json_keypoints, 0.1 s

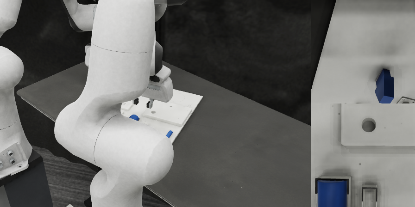R 383 34 114, 0 1 -100, 29 -96 -1, 37. L 482 297 72, -44 -37 -82, 63 -78 2, 34. Camera -382 -705 840, 62 55 -57, 66 -75 0
{"right": {"points": [383.7, 33.8, 233.9, 375.2, 61.6, 114.1, 391.6, 7.2, 113.8]}, "left": {"points": [535.5, 341.9, 170.4, 499.4, 276.4, 72.8, 465.6, 318.4, 72.0]}}

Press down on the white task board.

{"right": {"points": [383.6, 33.5, 233.9, 375.0, 61.4, 114.1, 391.5, 6.8, 113.8]}, "left": {"points": [537.0, 359.9, 173.1, 511.8, 295.1, 71.7, 473.2, 332.5, 71.6]}}
